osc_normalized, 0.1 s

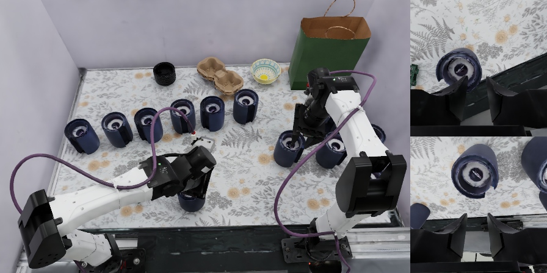R 281 -283 169, 16 9 -98, -26 -96 -13, 35. L 168 31 144, 45 -31 -84, -43 -90 10, 34. Camera -178 11 952, 54 -1 -84, -6 -100 -3

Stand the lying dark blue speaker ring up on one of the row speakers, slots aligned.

[-0.001, 0.001, -0.009, 0.009, 0.009, -0.112, 0.24, 0.003, -0.006, -0.037, 0.027, 0.013, -0.004, 0.25]
